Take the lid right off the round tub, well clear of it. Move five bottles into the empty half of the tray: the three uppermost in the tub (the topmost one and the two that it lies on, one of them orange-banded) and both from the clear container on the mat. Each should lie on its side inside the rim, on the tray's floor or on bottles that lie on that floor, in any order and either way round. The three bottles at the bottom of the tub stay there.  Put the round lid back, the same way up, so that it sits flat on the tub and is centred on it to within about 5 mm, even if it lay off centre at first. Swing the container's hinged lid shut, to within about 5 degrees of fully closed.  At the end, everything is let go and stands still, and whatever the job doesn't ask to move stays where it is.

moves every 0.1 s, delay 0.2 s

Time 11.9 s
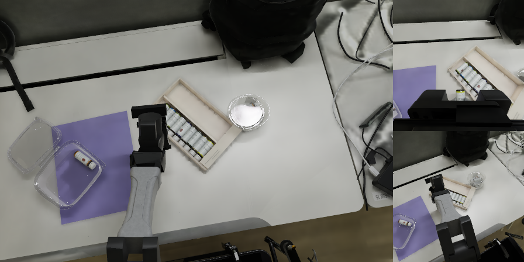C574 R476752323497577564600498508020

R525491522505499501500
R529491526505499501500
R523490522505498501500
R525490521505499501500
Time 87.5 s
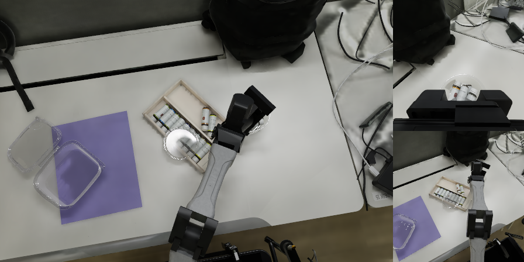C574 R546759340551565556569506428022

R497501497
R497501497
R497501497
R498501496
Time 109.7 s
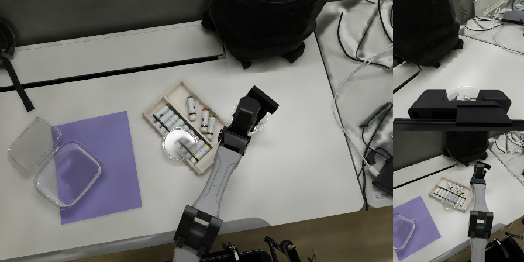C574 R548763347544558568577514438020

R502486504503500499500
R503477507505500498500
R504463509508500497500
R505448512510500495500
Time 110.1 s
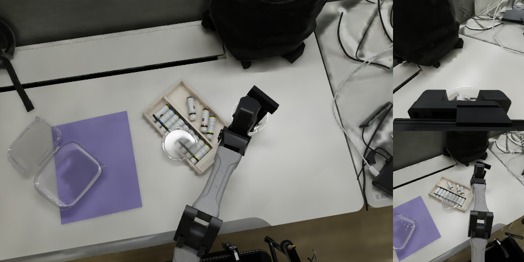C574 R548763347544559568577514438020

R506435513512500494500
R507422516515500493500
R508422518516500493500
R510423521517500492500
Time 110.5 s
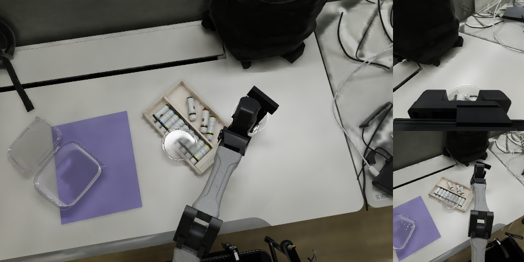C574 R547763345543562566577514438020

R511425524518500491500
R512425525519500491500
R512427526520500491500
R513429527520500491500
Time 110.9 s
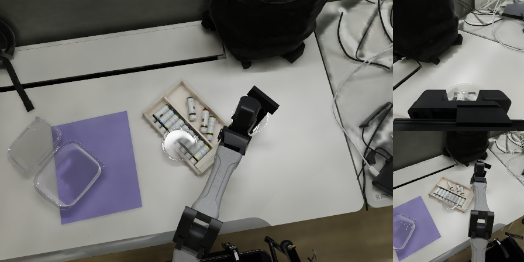C574 R546761343542564564577513437020

R512431526520500491500
R511430525520500491500
R509444519516500492500
R506467514511500495500
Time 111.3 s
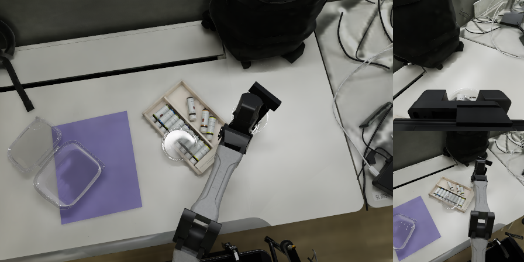C574 R548749347544556570577515439020

R504492509506500497500
R503508506
R502513504
R502513504
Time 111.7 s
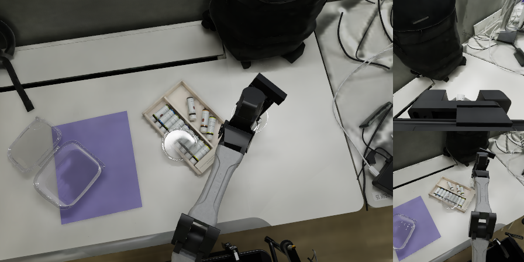C574 R549738350546548574578517440020

R502512504
R503505505
R503500505503500499500
R502501504
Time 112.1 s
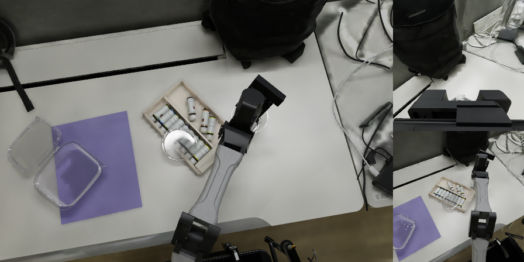C574 R549740350546548574578517440020

R501504503
R500505501
R500508500
R499514498
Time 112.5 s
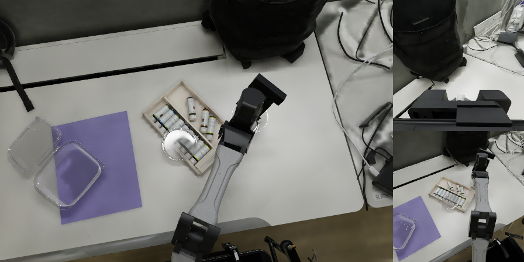C574 R550737351547545576578518441020

R499515498497500501500
R499513498
R499510498
R500505498
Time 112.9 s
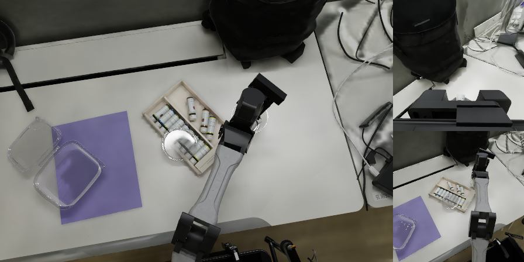C574 R550739351547545576578518440020

R499501499
R499501499
R499501499
R500501498
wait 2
R500496500
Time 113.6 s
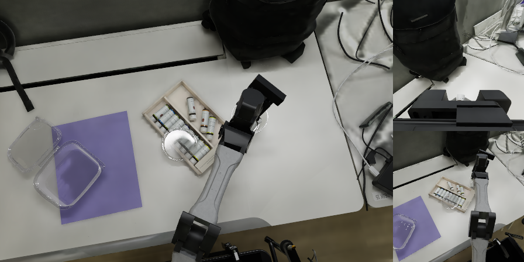C574 R550742351547547575578518440020

R500493501
R500493501
R494489502501498499500
R488484504501497499500
R480479505500494498500
R473470508501492497500
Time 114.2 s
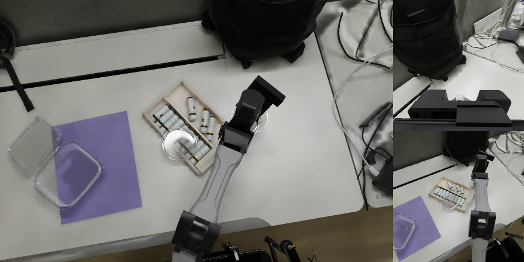C574 R549744350546549574578517440020

R462470510501489496500
R455472512501487495500
R452477514502486495500
R453480517503485494500
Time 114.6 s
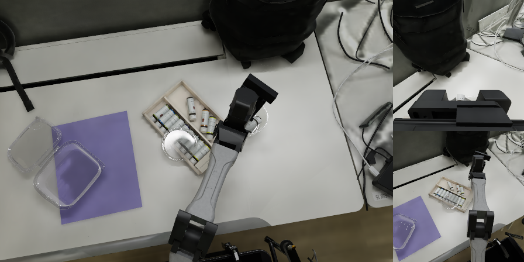C574 R541743351541552575583514445020

R458483516504486494500
R459485515504486494500
R460485514504487494500
R459483516504486494500
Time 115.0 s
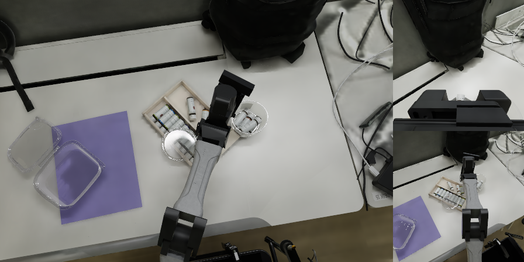C574 R526747354531553579590510458020

R467478515506489495500
R466481515506489495500
R465488514505488495500
R462494514504487495500
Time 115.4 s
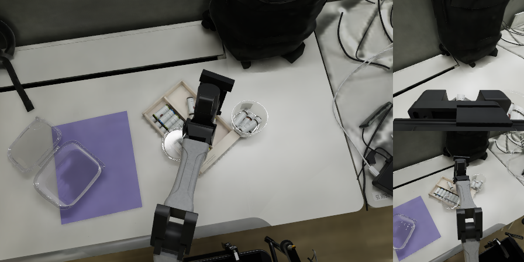C574 R514749357523553581595506469020

R468492513504489496500
R466499514503489496500
R465508513502489496500
R465515514501489496500
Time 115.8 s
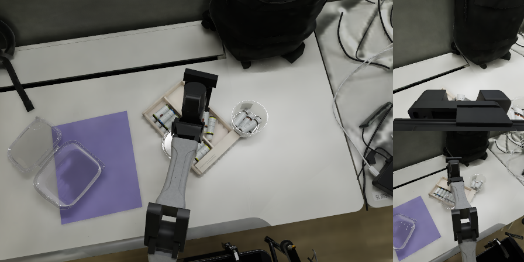C574 R503750359516552584598503479020

R469524516501490497500
R475529515501492497500
R483528511500494498500
R491524508500496498500
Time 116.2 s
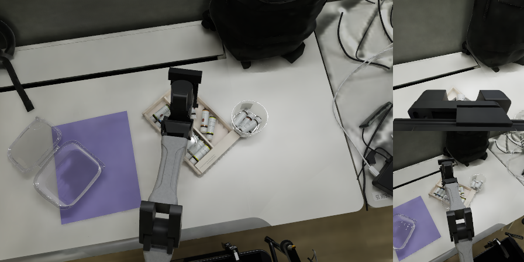C574 R494754363509552585599501489020

R497517509502498499500
R499512508
R499509507
R498510506
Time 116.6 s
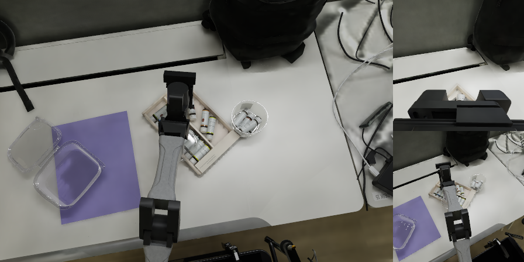C574 R492762364508553585600500491020

R498510505
R498511505
R498509505
R498507506
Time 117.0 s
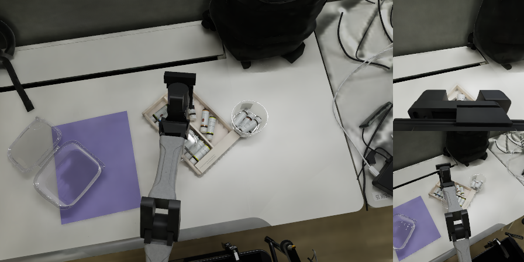C574 R492764364508553584600500491020

R498505507503498499500
R499502507503498499500
R498501506503499500500
R498502504502499500514
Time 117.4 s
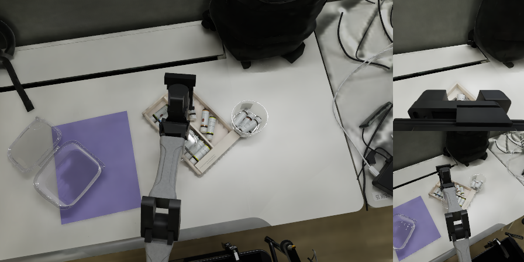C574 R492766364508553584600499491020

R499502504502499500510
R499502504502499500507
R499503503
R499506501
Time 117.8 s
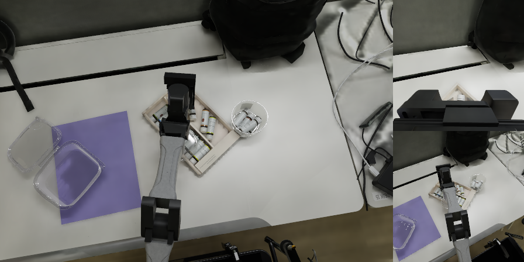C574 R492765365507551585600499492027

R499507499
R499505499
R499502499
hold
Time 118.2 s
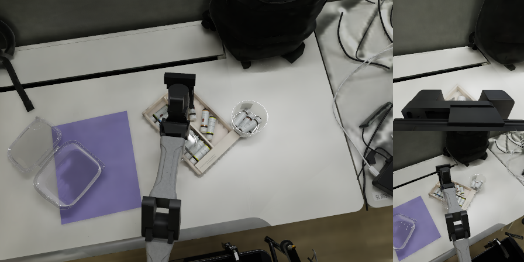C574 R492767366507551586600500492028

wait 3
R500494501
R500488502501500500500
R500475503503500499500
R500468503504500499500
R500455502504500500500
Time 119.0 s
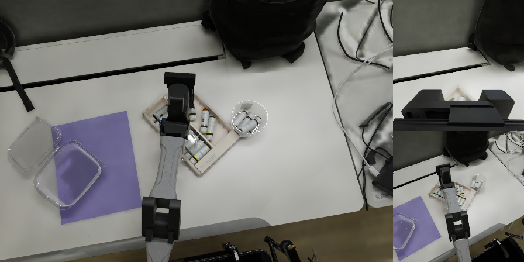C574 R492765366507550586600499492028

R500437503505500499500
R501427502505501499500
R503424500505501499500
R508436496504503499500
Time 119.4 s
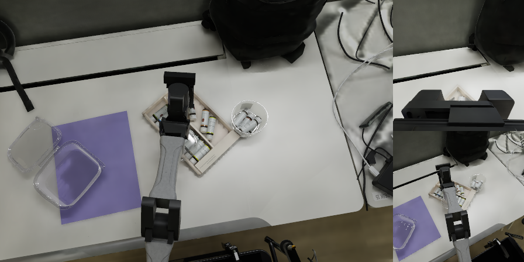C574 R492761366507551586600499493028

R513451491502505498500
R519469483498508498500
R523482478496510497500
R531487472495513495500
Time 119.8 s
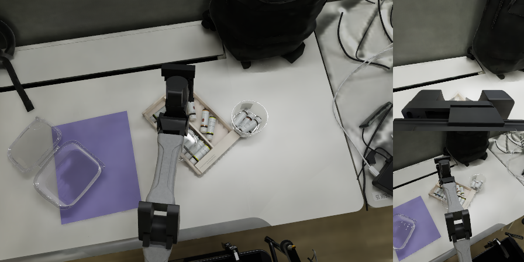C574 R492748365508549587600499492028

R539485467496515494500
R539477473499515494500
R543469475501516493505
R544465475502516492505
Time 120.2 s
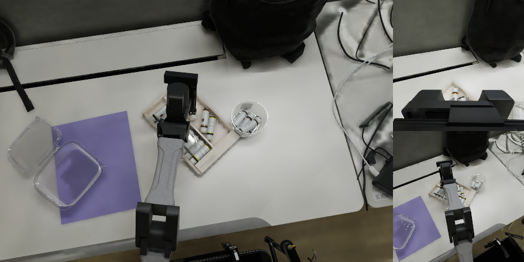C574 R498754354517558579598494483028

R544468470500517492500
R535471476501514494500
R536474475500515494500
R537478471498515493500
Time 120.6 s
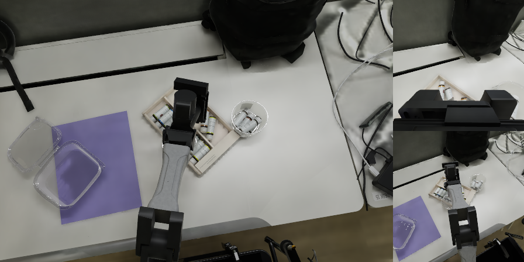C574 R508752346530559575595487472032

R540480464497517493500
R536479469498515494500
R535478470498515494500
R532477473499514494500
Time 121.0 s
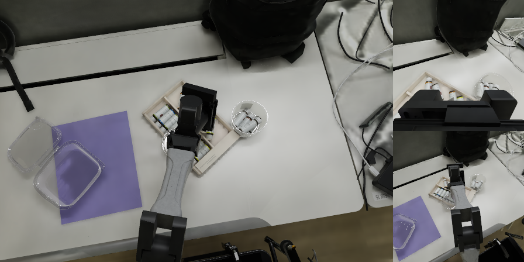C574 R516752338541561567590480462032

R528479473498513495500
R525481474498511496500
R523481477498510497500
R519482479499509497500
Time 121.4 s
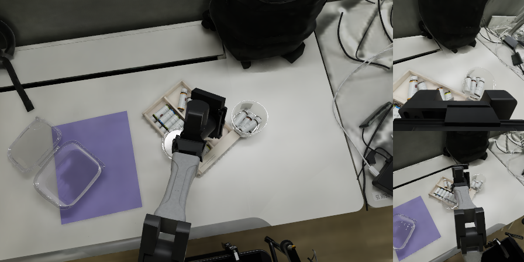C574 R523751333550561562586475455032

R516483481499508497500
R514483482499507498500
R514482484500507498500
R514481484500507498500
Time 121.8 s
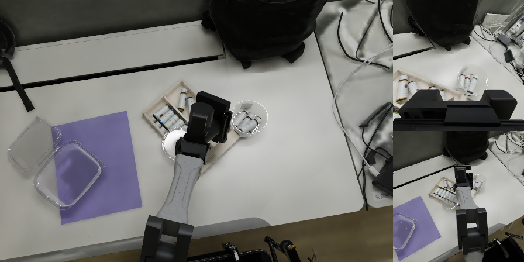C574 R526751329554561558583472452032

R515482483500508498500
R514482483500507498500
R512482485500506499500
R510482487500505499500
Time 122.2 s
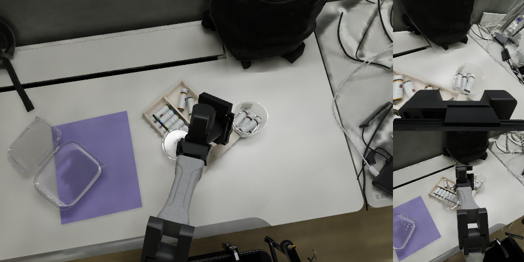C574 R528751327556561556581471450032

R508482490501505499500
R507482491501505499500
R507481491501504499500
R507481491501504499500
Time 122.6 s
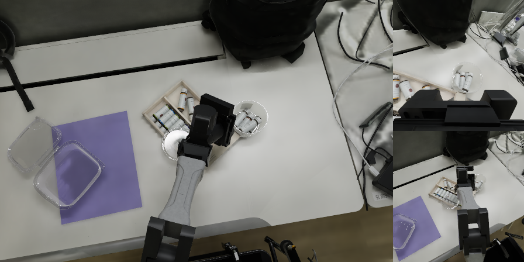C574 R529751326557561555581470449032

R506483493501504499500
R506488495501503499500
R503497496
R500505497
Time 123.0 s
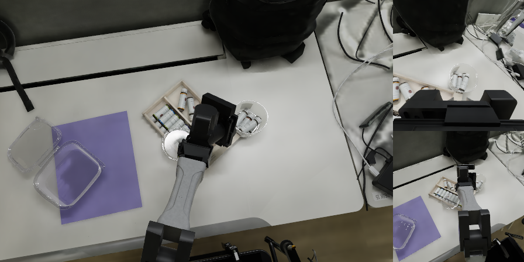C574 R530745325559559554579470446032

R498507498
R498506499
R499504501
R499503501
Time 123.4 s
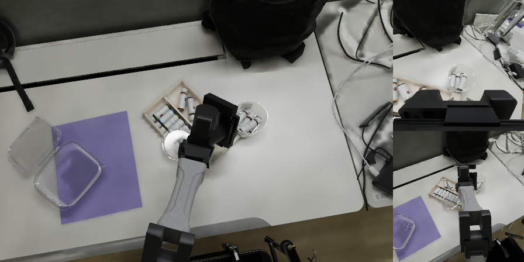C574 R531745324560560553578470446032

R499503501
R499503501
R499503501
R499503501
R499503501
R499503501
R499503501
R499502501
R499503501
R504502503
R509502506
R520501513
R531499519
R538498520
R540498517
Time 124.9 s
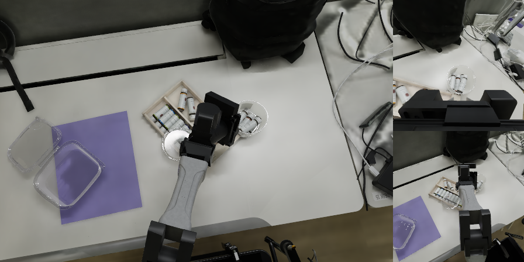C574 R534746328560559554578471445032

R532501513497499501500
R523504510496498501500
R513507506495497502500
R509509504495497502500
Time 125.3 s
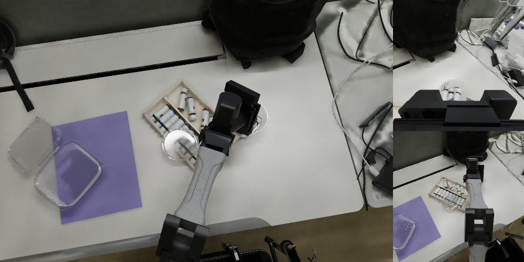C574 R548743334562557554576471442032

R507509502496497502500
R508508501496498502500
R509513500496498501500
R509516500497499501500
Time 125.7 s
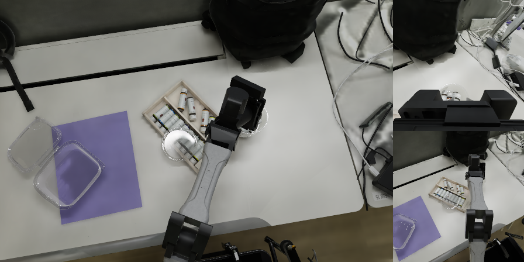C574 R550744337561558554578471444032

R506527498496499502500
R505532499496499502500
R504533500497498501500
R504529501
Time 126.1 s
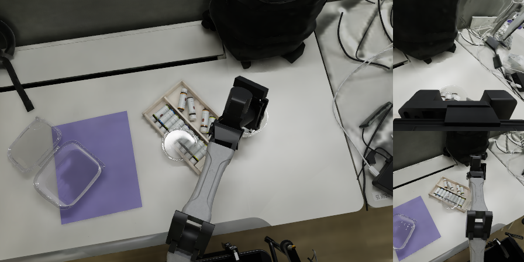C574 R552749338561559553578471444032

R504520502
R506515504
R506514504
R506516502
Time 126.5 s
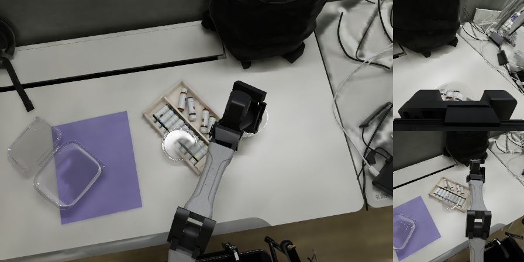C574 R552755337560561552578470445032

R505516501
R504517501
R504516501
R504515501
